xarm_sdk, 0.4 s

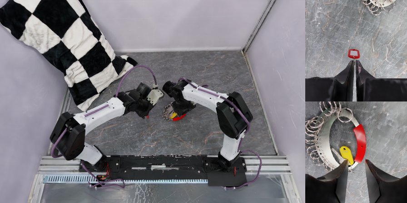R 258 -98 53, 14 -23 -96, -87 -49 0, 29. L 241 73 92, 30 -40 -86, -79 -61 1, 2. Camera -167 14 956, 48 3 -88, 1 -100 -3
right.set_servo_cartesian([257.7, -97.6, 52.7, -179.8, -15.7, -60.8])
right.set_gripper_position(281)
left.set_servo_cartesian([241.0, 73.4, 92.2, 179.5, -30.1, -51.8])
left.set_gripper_position(20)

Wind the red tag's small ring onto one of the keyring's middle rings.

right.set_servo_cartesian([252.1, -89.7, 64.3, -185.6, -5.9, -44.2])
right.set_gripper_position(274)
left.set_servo_cartesian([241.0, 73.4, 92.2, 179.5, -30.1, -51.7])
left.set_gripper_position(0)
